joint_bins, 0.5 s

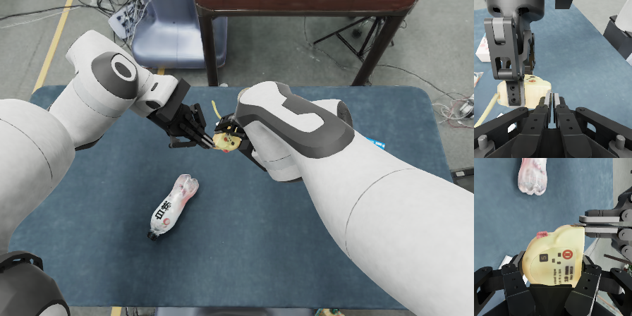R joints 9 13 12 -125 73 148 114, 567 35 193, 23 66 -71, 24 67 70, 61. L joints -8 16 8 -112 -45 103 86, 535 88 227, -24 -66 -71, -94 34 0, 3. Camera 219 -8 868, 40 2 -92, 4 -100 -1

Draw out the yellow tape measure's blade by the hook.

128 128 128 128 128 128 128 61 129 113 130 106 130 132 134 1
